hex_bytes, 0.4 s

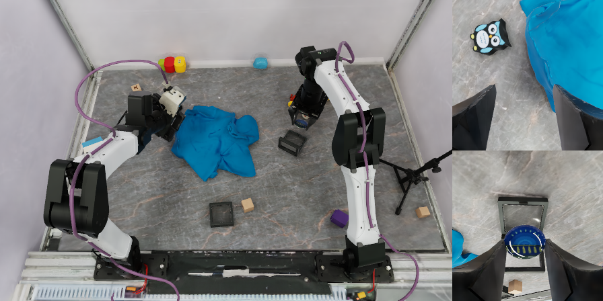R 212 874 596, 4 100 3, 87 -2 -49, 42. L -207 846 590, 34 61 72, 78 24 -58, 61. Camera 953, -3 87 49, 100 3 0

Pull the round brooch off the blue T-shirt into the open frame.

8078047FE7FF80A802B44774556A4E92A945528061
